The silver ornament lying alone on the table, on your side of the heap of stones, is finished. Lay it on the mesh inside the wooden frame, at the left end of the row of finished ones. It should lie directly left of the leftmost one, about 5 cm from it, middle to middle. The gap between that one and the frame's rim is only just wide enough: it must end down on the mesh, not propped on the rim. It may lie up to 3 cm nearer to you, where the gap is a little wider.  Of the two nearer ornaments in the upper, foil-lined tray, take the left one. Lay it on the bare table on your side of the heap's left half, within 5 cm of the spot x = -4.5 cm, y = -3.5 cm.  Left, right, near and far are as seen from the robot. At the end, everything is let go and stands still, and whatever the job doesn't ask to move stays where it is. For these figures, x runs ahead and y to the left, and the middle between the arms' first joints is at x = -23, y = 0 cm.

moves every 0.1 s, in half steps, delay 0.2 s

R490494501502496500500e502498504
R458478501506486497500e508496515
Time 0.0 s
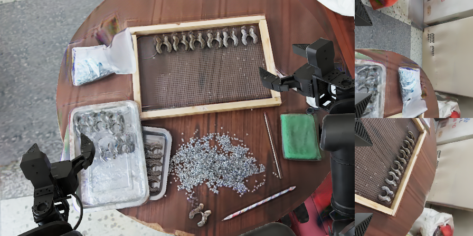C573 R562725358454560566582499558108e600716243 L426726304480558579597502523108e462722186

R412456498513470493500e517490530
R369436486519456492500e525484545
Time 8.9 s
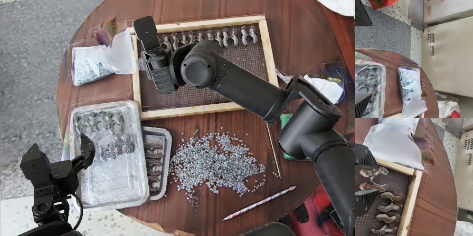C573 R480745367478583552592500539038e566684295 L426726304480558579597502523108e462722186

R494510521500496500490
R487520541500492500490
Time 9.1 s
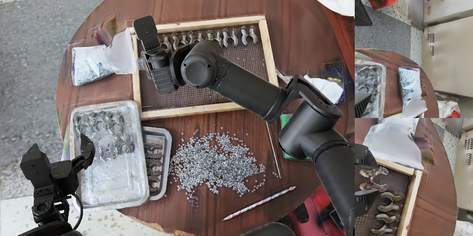C573 R480744367478583552592500539038e566683296 L426726304480558579597502523108e462722186

R491532545500494498490
R492538537500494498490
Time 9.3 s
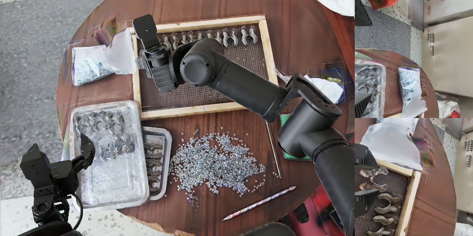C573 R479746370477583551591500541038e564682296 L426726304480558579597502523108e462722186

R494540519
R499536508
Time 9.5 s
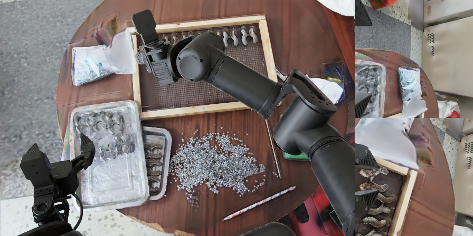C573 R478749374475583551590500543038e561679297 L426726304480558579597502523108e462722186

R498528500
R500522498
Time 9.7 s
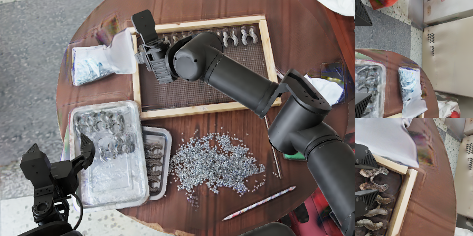C573 R478753376475583551590500544038e558678296 L426726304480558579597502523108e462722186

R500514496
R500510496
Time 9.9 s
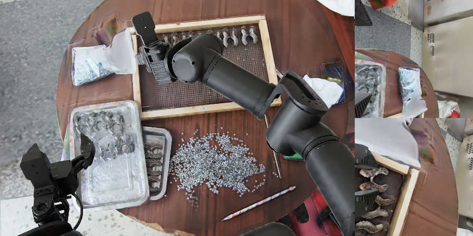C573 R477755376475582551590499544038e557679296 L426726304480558579597502523108e462722186

R500506496
R500506496
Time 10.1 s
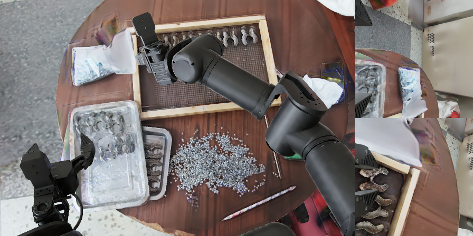C573 R478756376476583551590499544038e557679296 L426726304480558579597502523108e462722186

R498506496
R500506498
Re502494504
hold
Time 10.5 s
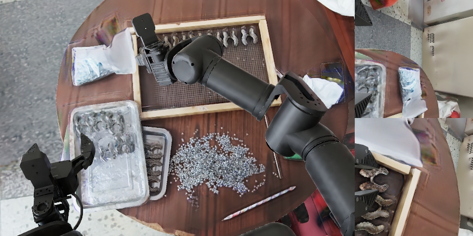C573 R477756376476583551590499544038e557679296 L426726304480558579597502523108e462722186

R504496504
hold
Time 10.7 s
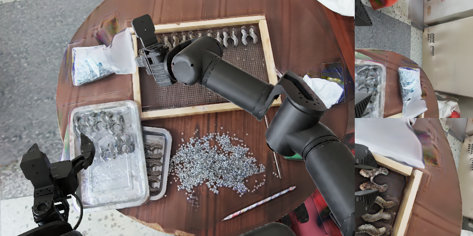C573 R477757376475583550590500544038e557679296 L426726304480558579597502523108e462722186

hold
hold
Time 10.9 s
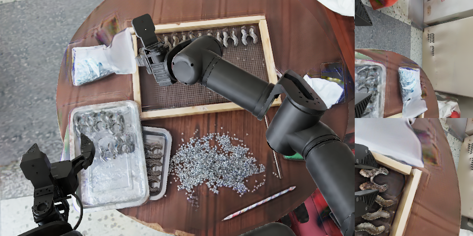C573 R477756376476583551590499544038e557678296 L426726304480558579597502523108e462722186

hold
hold
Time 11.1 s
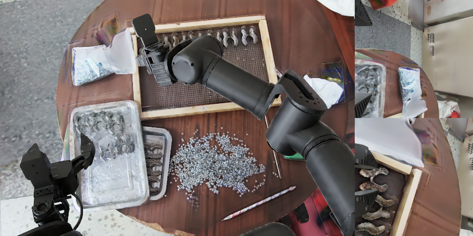C573 R478757376476583550590499544038e557678296 L426726304480558579597502523108e462722186

hold
hold
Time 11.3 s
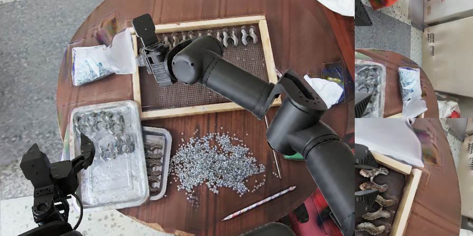C573 R478756376476583550590499544038e557678296 L426726304480558579597502523108e462722186

R500500500500500500514
R500500500500500500506
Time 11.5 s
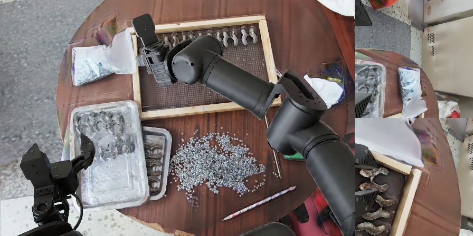C573 R478756376476583551590499544038e557678296 L426726304480558579597502523108e462722186

R500498500
R500496500
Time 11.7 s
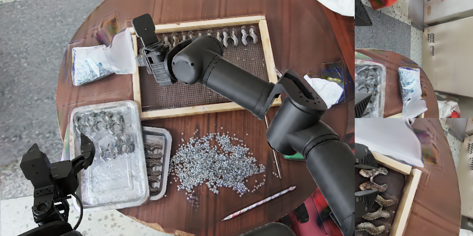C573 R477756376476583551590499544044e557678296 L426726304480558579597502523108e462722186

R500476496
R503458492
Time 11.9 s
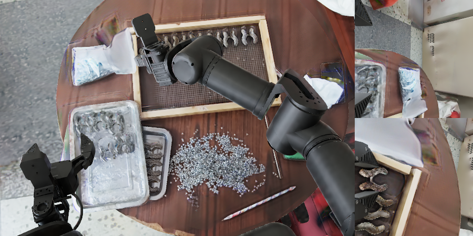C573 R477756376476583551590499544044e558678296 L426726304480558579597502523108e462722186

R508438479
R518430464
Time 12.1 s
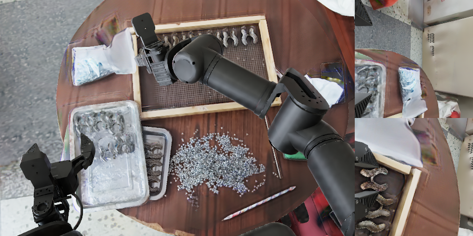C573 R478753375476583551590499544044e559678297 L426726304480558579597502523108e462722186

R522440448500498502527
R524456442498498502527e562514503
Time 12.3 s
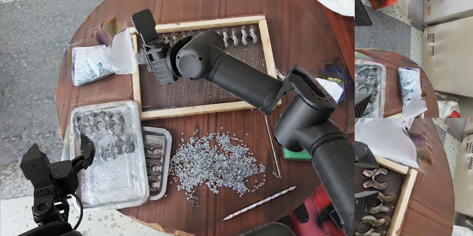C573 R480744372476583551590499544044e565679298 L426726304480558579597502523108e462722186

R516480462498498502521e538506502
R507496489500500500508
